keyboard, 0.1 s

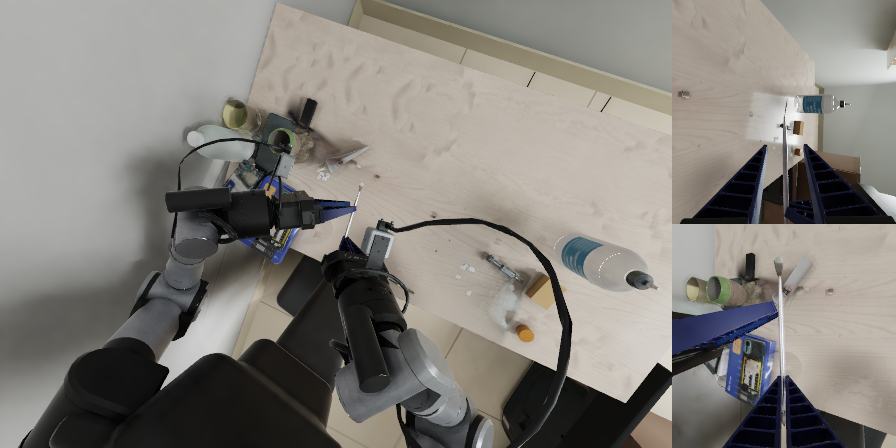R -104 573 -131, -33 83 46, 84 48 -25, 6. L -100 574 -61, 89 44 11, 46 -88 -13, 38. Camera 789, -21 96 -17, 98 21 0

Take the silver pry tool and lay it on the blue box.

R> x6 L> d1 x20
